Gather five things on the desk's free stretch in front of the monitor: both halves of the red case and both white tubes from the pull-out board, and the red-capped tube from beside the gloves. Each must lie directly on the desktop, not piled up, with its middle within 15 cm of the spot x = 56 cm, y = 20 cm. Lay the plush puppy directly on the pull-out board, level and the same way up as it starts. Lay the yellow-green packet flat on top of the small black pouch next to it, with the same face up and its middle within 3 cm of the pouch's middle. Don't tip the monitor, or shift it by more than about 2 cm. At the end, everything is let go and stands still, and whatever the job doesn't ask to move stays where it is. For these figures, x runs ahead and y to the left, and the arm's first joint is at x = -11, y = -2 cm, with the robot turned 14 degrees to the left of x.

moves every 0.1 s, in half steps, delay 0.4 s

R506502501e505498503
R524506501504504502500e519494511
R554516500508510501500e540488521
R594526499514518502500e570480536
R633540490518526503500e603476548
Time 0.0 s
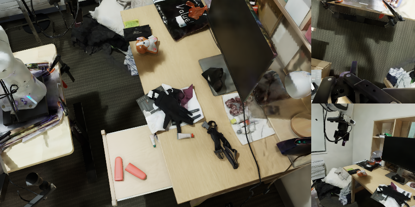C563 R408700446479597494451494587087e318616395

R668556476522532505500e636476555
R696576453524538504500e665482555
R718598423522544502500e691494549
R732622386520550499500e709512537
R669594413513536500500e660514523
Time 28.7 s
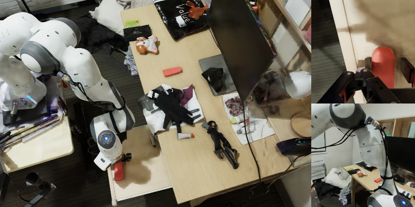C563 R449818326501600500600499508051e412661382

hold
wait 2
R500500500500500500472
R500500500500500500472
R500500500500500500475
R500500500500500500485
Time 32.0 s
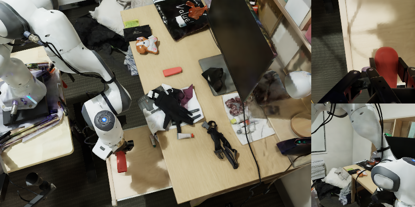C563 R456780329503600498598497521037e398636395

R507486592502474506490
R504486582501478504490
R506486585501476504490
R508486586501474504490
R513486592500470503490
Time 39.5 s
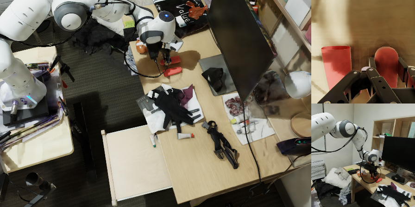C563 R507800465500600501472499596037e411670436

R497394490
R491360482500500497500
R476372455502500496530
R459398430502502493530
R444430411502500493527
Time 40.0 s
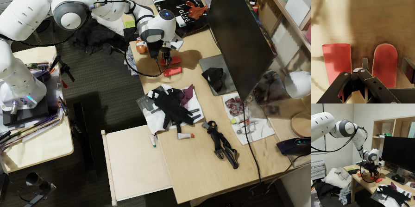C563 R508797466500600501472499596057e411668436

R441462401505498491518
R439482398506496488509
R440492397507496487500
R447492425507494489500
R450490428507494489500
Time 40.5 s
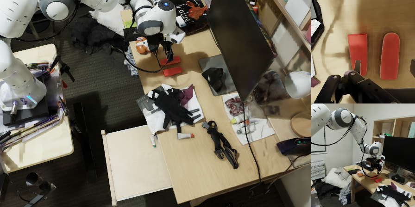C563 R509779457505600501475501597082e406654432

R451486429508494488500
R452486421510496487500
R457486437510496490500
R455486434510496487500
R456486433510496487500
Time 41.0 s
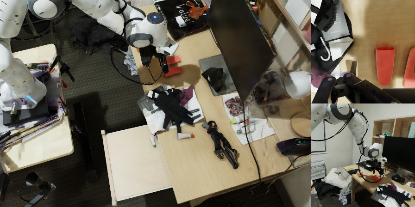C563 R504779440511599501476502597087e402646426

R453488422510494484500
R458486439508494488500
R459484433507496487500
R459482430506496485500
R457484421506496482500
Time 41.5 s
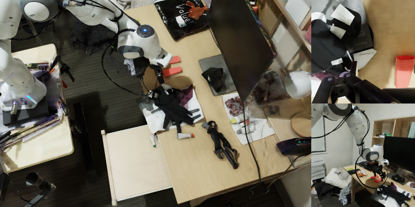C563 R500780428517598503477501597087e401641420

R461484436504496486500
R461484429504496486500
R461482426503496485500
R459482417503496485500
R463482432502496486500
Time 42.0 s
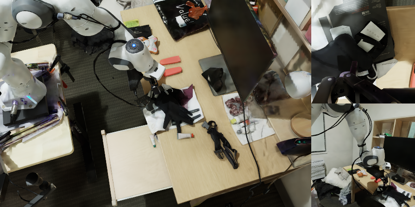C563 R496781413525597507477499597087e400639409

R462482428502496486500
R463482425500496484500
R460486415500496484500
R465488431500496487500
R467494427499496486500
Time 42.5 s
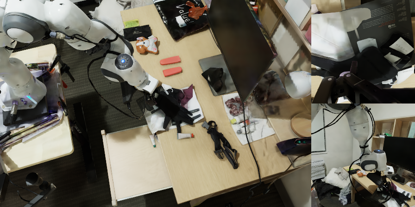C563 R492782400531595509478498597087e400638397

R468498425497496484500
R468502418499496483500
R472502433497496487500
R475512430497496487500
R479520432497496487500
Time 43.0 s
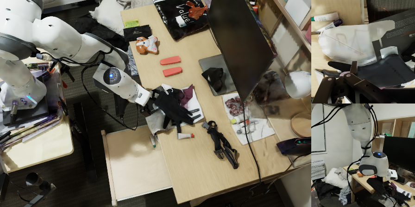C563 R487781385538592511478497598087e395637380

R479528429499496486500
R483524444497496487500
R487536446498496488500
R496548450497494490500
R502558445497494490500
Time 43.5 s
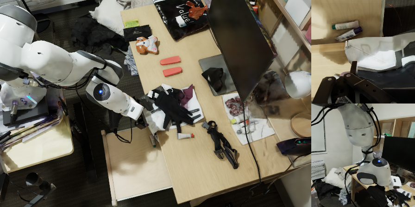C563 R483784371543590512479497598087e390642365

R505546455497496490500
R506548457495496491500
R508546462495496491500
R509544467494496492500
R508540468494496492500
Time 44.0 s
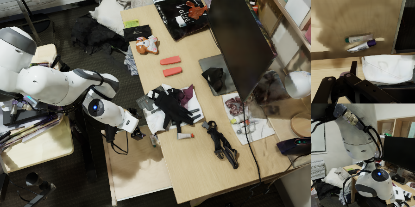C563 R479793361545588513479496598087e388650353

R507532471494496492500
R507524474492496493500
R506518475492496493500
R505512478493496495500
R504510479493496495500
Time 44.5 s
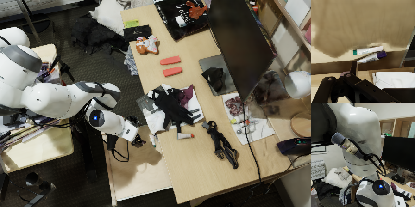C563 R480802357546587514479496598087e388660347

R504510479493496495500
R502512480493496495500
R501508482493496495500
R500504484493496495500
R500498487493496495500
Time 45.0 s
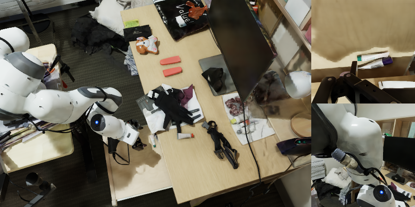C563 R480807354547587514479496598087e389665345

R500494487493496495500
R500492487493496495500
R500492487493496495500
R500492490493498495500
R498494494
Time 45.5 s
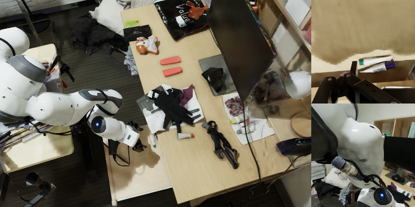C563 R480809354547587514479496598087e389667344

R497496500
R495498504
R497498505
R497498505
R498496504
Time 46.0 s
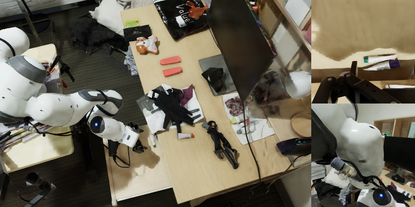C563 R481809351549587512477500597087e389667344

R500496503
hold
hold
hold
hold
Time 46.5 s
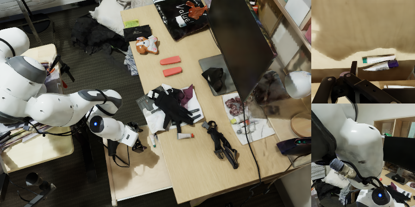C563 R480809352549586512477500597087e389667343

R508506501504496492500
R518512503505494483500
R527522504507492474500
R530532502508492468500
R536538500509494467500
R540540499509494467500
R544542501509496472500
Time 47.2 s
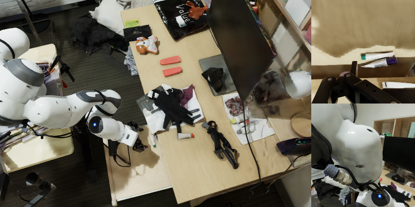C563 R482808353552584514475500597087e386670341

R544540501505498478500
R540536501503500485500
R535534502502500490500
R530532502
R524530501
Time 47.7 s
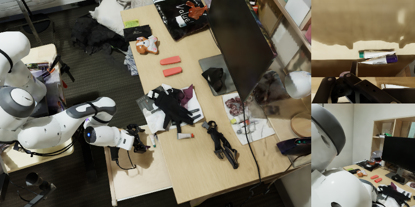C563 R485812354565573521469500595087e375687330

R520530502
R517532502
R515534503
R514530504
R511528504
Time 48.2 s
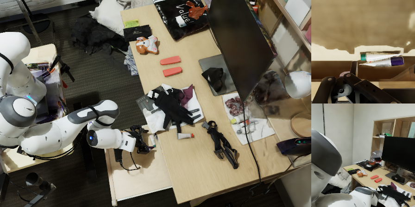C563 R489815354569569522470500595087e373697329

R509524505
R508520504
R508520504
R508518504
R507518505
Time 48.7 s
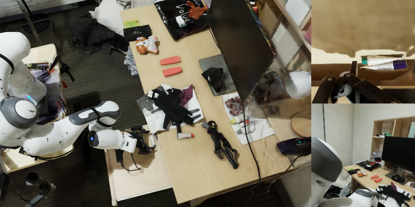C563 R490817354570568522470500595087e373700329

R503516503
R498512501
R496508498
R495502497
R496498498
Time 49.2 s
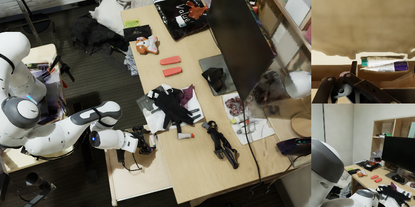C563 R492818355570568522470500595087e374701329

R497496500
R498496501
R498496501
R498496501
R498496501
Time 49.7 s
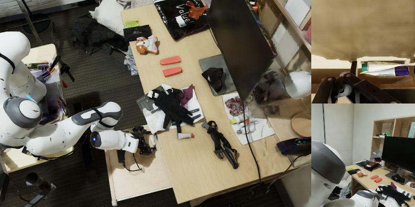C563 R492820355569569522469500595087e375702330

R498496501
R498496501
R498496501
R498496501501500502467
R498496501501500502467
R497496500501500502469
R497498500500500500479
R496500498500500500484
R497500500500500500485
R497500500500500500485
hold
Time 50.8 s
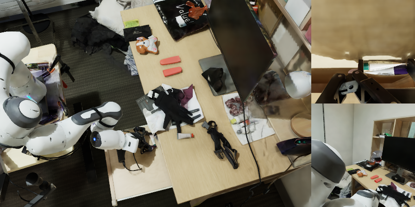C563 R492819355569569522469500595069e375702330

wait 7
R483484495498500501490
R468466489
R448442483497500513490
R433422477495500522490
R438390480491500530490
R452362488489500537490
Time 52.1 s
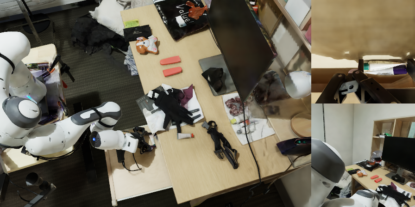C563 R491819355568569523469500595069e374699330

R463342496485498543490
R471330503484498544490
R480334529481500541490
R484342551483502537490
R490386577486502527490
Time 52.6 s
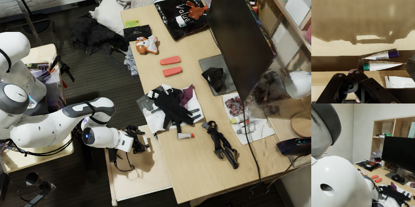C563 R482804351560577521469498595069e374677332

R497428592491502518490
R502462598493502511490
R503486574497502505490
R510496574
R519498577
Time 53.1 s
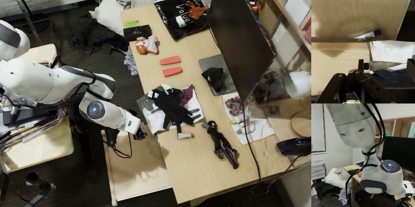C563 R481778358542590515469498595069e380640356

R527498591
R527498578
R528496586
R528496586
R528496596
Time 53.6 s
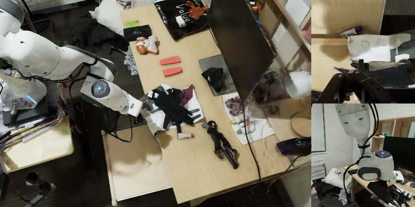C563 R480775372537592513470499595069e384633369

R524496581
R525496585500502497490
R525498588
R526498597
R525498582
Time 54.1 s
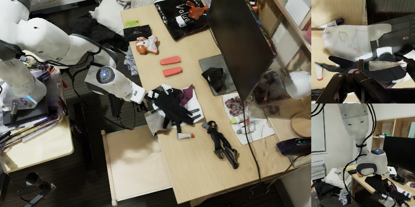C563 R483775387537592513470499595069e389633378

R527498588
R529500590
R532502600
R529502584
R531504590
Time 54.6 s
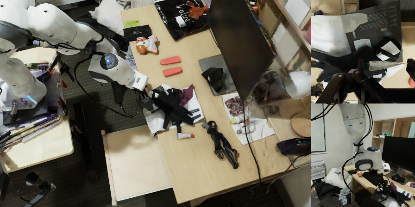C563 R485775402537592513471499596069e392632389

R530504591
R532506600500500497490
R527508588
R527516594
R525524595
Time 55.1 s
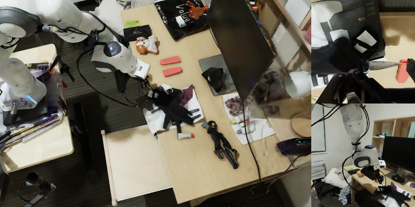C563 R487775414538592512471499596069e394632398

R528532598
R527552604500500500490
R529570603
R525574585
R525588570
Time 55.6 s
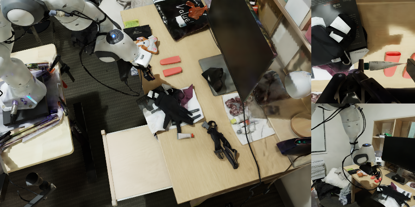C563 R490773428539591512472500596068e394632409

R524594552
R524584540
R521582532
R518576529
R515570529
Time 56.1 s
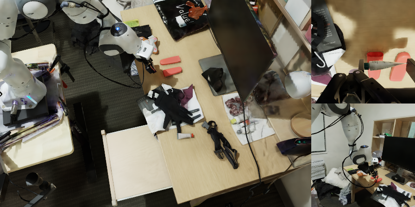C563 R491780443538592512473499596068e398638420

R514560530
R511556530
R509550531
R508550529
R508550529
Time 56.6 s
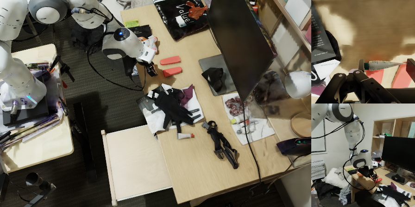C563 R493789444538592511473500596068e404646423

R507544528
R507544528
R507544528
R507542528
R506538526
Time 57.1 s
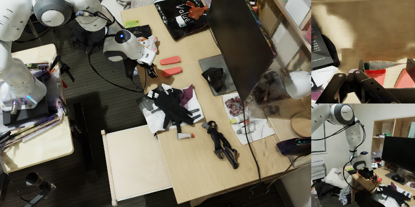C563 R493793445539592511474500596068e406649423

R506534526
R506530526
R504528527
R503528526
R502528522
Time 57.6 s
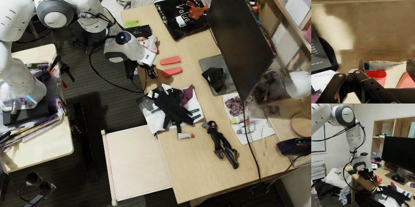C563 R494796445539592510474500596068e407651424

R503522513
R504512505
R504502499
R503496497
R500494497
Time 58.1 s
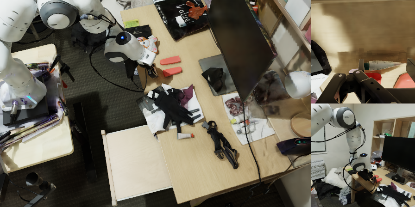C563 R494798448539591512473499596068e408653424

R496494498
R495496497
R495496497
R495496497
R495496497
